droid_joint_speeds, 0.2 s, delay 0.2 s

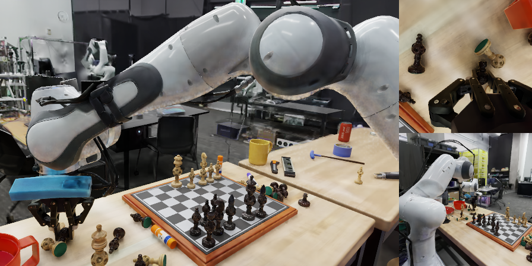R joints 17 42 12 -81 -11 124 62, 651 323 13, 0 0 -100, 50 86 0, 27. Camera 47 474 412, 71 -66 -24, -67 -74 6

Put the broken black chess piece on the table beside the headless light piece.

[0.00, -0.02, -0.01, -0.04, 0.00, 0.03, 0.00, 0.54]
